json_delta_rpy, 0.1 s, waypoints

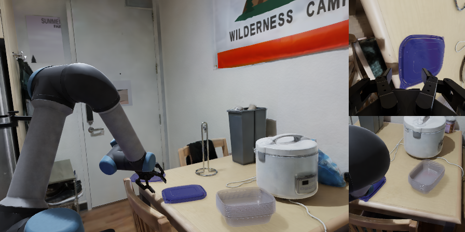R 430 413 66, 55 -17 -82, 78 -24 58, 60. Camera 19 -583 507, 46 88 -11, 88 -47 -6

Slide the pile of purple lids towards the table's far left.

{"arm": {"position": {"x": 0.6, "y": 0.2, "z": 18.8}, "rotation": {"roll": 0.4, "pitch": 0.6, "yaw": 0.0}}}
